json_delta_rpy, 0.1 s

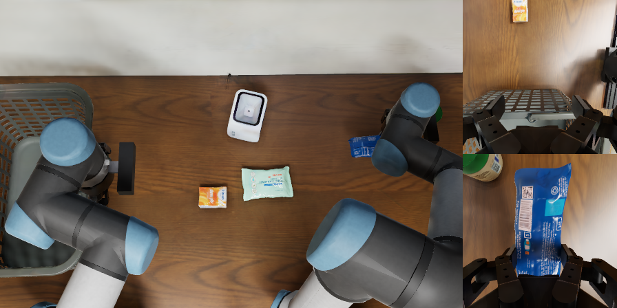R 512 -387 106, 0 -1 -100, -100 -1 0, 54. L 331 256 357, 0 0 -100, -100 -1 0, 85. Camera 44 9 1412, 32 0 -95, -1 -100 0

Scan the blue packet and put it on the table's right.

{"right": {"position": {"x": -0.6, "y": -1.8, "z": -13.1}}}
